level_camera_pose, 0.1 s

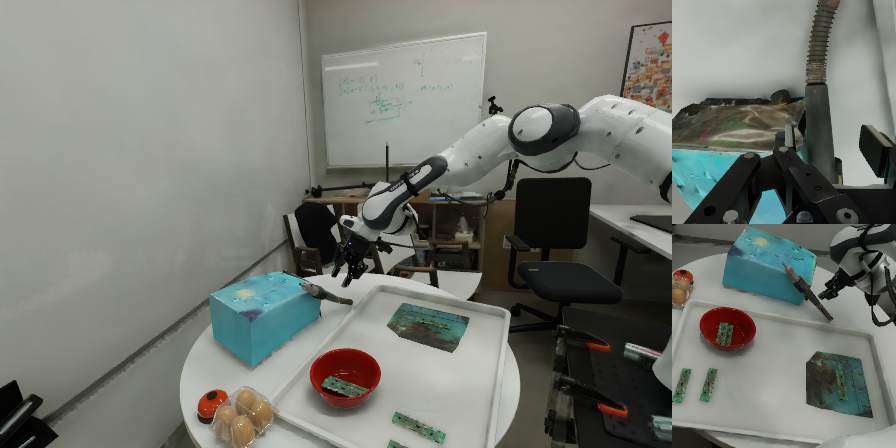R -10 458 963, -49 87 -5, 56 27 -78, 54. Camera 590, -1 27 96, 100 5 0
R498615491451587495556527422054

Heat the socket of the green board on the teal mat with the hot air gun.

R492624491451587493562529427054
